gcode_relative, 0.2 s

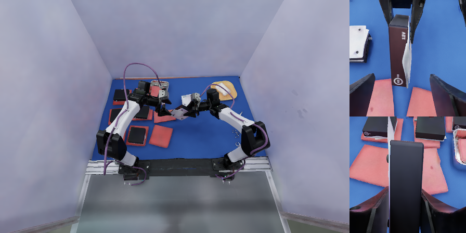R 301 -33 194, 1 98 -21, 100 -1 -1, 32. L 301 61 249, 0 -93 -37, -100 -1 2, 74. Camera -140 45 955, 47 -1 -88, -4 -100 0

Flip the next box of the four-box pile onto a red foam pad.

T1 G91 G1 X-0.5 Y16.9 Z13.3 A2.2 B-2.9 C0.2 S16.1
T2 G91 G1 X0.6 Y-10.0 Z-4.0 A2.5 B-2.6 C0.0 S68.4
